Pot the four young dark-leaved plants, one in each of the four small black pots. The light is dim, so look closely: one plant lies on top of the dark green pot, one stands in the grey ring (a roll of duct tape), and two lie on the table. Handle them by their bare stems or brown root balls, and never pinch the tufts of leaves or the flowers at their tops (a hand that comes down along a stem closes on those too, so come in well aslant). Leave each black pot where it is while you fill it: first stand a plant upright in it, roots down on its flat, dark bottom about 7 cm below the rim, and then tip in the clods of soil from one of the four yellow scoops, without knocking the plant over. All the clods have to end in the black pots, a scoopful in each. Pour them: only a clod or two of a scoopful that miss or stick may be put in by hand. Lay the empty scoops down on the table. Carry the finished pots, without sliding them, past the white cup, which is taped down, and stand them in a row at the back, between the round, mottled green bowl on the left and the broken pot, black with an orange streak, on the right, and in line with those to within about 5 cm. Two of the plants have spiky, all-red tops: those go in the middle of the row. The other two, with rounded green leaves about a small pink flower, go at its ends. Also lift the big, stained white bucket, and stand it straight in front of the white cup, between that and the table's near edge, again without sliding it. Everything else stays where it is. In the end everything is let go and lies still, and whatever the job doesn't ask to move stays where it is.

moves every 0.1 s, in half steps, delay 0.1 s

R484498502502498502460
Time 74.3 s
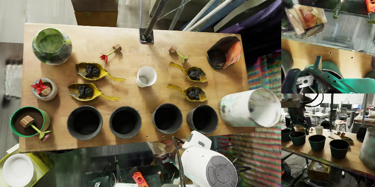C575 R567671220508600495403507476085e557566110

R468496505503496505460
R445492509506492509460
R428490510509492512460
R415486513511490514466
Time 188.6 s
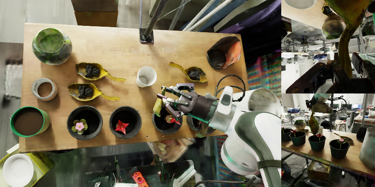C575 R543636278423549540448488415027e563560145

R501504596484488458490
R507512603484488456490
R512520608483488455490
R516522607483488453490
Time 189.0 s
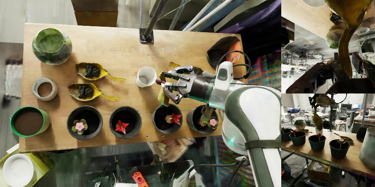C575 R542634290432565533451494413027e560561155

R525532599483488451490
R531540591480486449490
R543556570480486449490
R551568554480486449490
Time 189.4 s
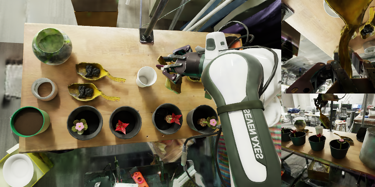C575 R545639304448582525456500410027e557565170

R557576532481488453490
R559578517482490455490
R562576500485490460490
R561574490485492462490
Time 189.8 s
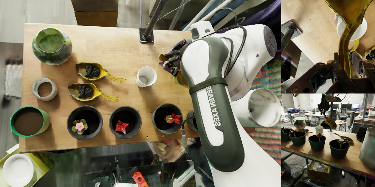C575 R552651309467593516462503407027e555570181

R562572484488492466490
R563572481490494467490
R562572476493494469490
R561576470493494469490
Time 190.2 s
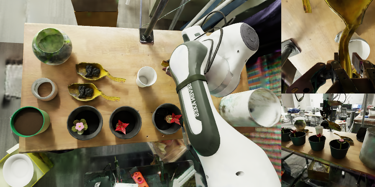C575 R560662308481598509467502406027e554573185

R559576464493494469490
R559576462493494471490
R559574460493494471490
R561574460493496471490
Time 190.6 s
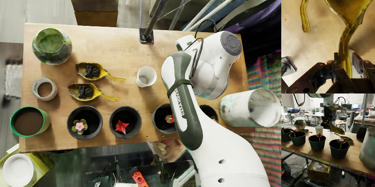C575 R568675304494600505471503404027e553574188

R561572460493496471490
R559572460495496470490
R553568463496496472490
R550566466496496474490
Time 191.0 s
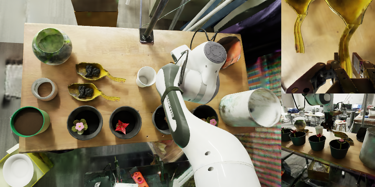C575 R575687300506600502474503403027e552576190

R541562472496496481490
R536558477496498482490
R527538484499498486490
R520532487500500490490
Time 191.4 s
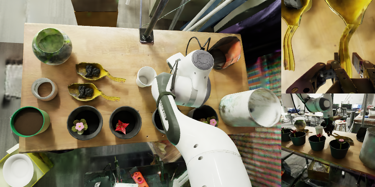C575 R580697297513599499477503403027e551578192

R514528491500500492490
R512524491501500494490
R510518491501500494490
R510516491
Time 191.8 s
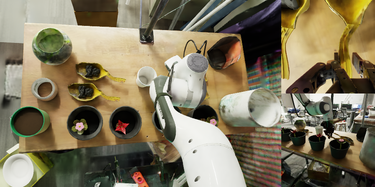C575 R581703296515599499477503403027e550580195

R508514492
R508514492
R506514492
R506514492
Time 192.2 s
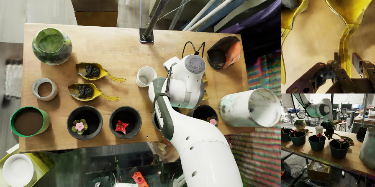C575 R581706296516599499478503403027e550581196

R505512493
R505506493
R505502493
R505500493
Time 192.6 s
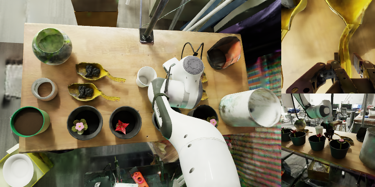C575 R582708296516599499478503403027e550582197

R505500493
R505500493
R505500493
R505498493
R503498493
R502496491
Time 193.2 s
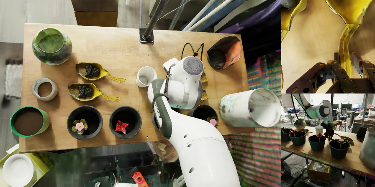C575 R582708296517599500477503403027e550582197

R503496493
R503494493
R501494496
R502492498
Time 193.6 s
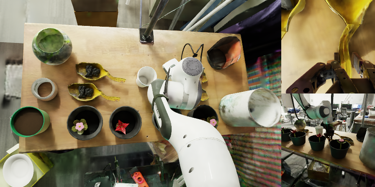C575 R582709295517598499477503403027e550582197

R500492500
R498492500
R498494500
hold
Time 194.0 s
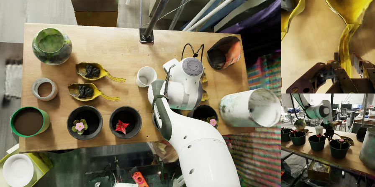C575 R582708295518598500477504403027e550582196

hold
hold
hold
R500502500500500500516
R500502500500500500516
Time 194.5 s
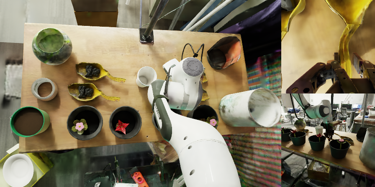C575 R582708295517598500477504403027e550581196

R500502500500500500516
R500500500500500500508
hold
hold
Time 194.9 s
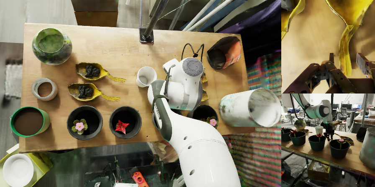C575 R582708295517598500477504403042e550581196

hold
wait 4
R500488500
R498474500
R497450503
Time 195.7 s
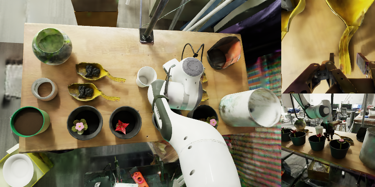C575 R582707295518598500477504403042e550581196

R495430505
R497424521499502504500
R501424539498504509500
R508438560498504511500
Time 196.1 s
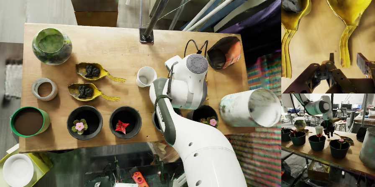C575 R582699297517599501477505403042e550579193

R511452573497504515500
R509466586498502517500
R509476594498500519500
R503494577497498515500
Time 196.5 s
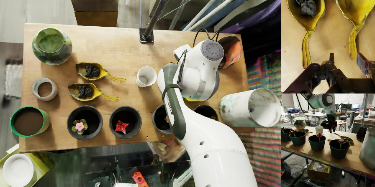C575 R584688304513599501473504404042e552579194

R500500574497498515500
R498502570497496513500
R497498568497496515500
R496500556497496513500
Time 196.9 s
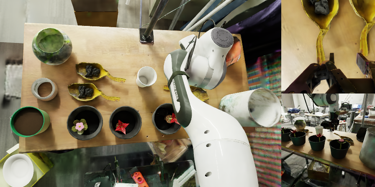C575 R585685312509600501472503404042e554584199

R496502552499496513500
R494504546499496513500
R492504545499496513500
R493504541498496511500
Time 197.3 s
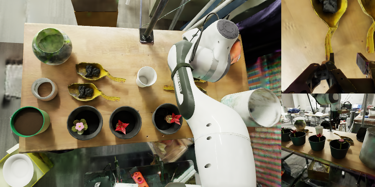C575 R586683317506600500471502404042e556588203

R493504541498496511500
R492506539498496511500
R492506537499496513500
R492508535499494513500
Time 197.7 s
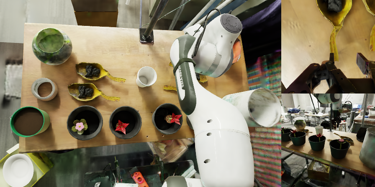C575 R587682320505600500470502405042e557591205

R492510528498494511500
R491512523500494510500
R488514519500494508500
R487514515500494508500
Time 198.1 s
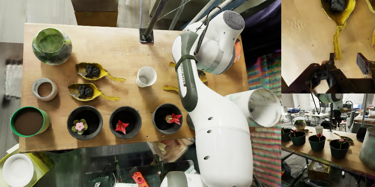C575 R587681322504600500470501405042e558593207

R487514515500494508500
R491512514500496508500
R497506513
R500500508
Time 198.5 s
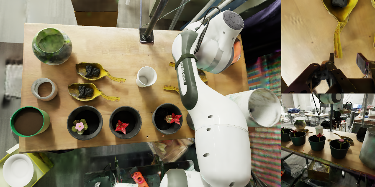C575 R586683323501600500472500404042e559595208

R499496504
R496496501
R496496499
R497498497
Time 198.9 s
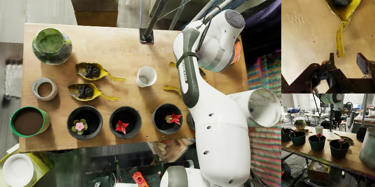C575 R586683325500600500473500404042e559596209

R499500496
R499500496
R499500496
R501500496
R499500496
R501500496
R499500496
R499500496
R501500496
R501500496
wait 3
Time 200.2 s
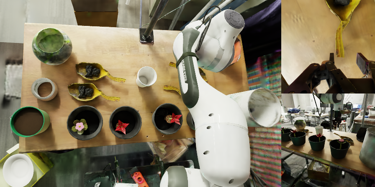C575 R586683324499600500473500404042e559596209

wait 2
R500510498500500498508
R500524498500500498508
R500548500500500498506
R503566503
R504574509
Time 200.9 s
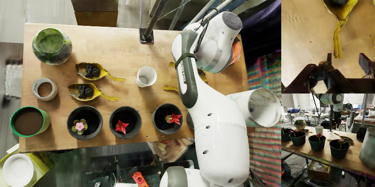C575 R585686323499600498473498404050e559596209

R505576513
R504562516
R502554518
R500544518
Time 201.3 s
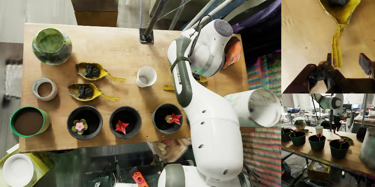C575 R586695322500600497472498404050e559598210

R500538518
R500532518
R500530518
R501530520
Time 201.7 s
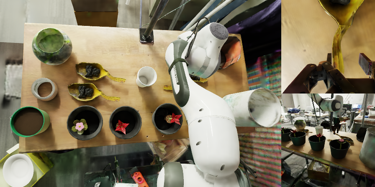C575 R586699322501600497472498404050e559599211

R501532520
R501534520
R500528518
R500522518
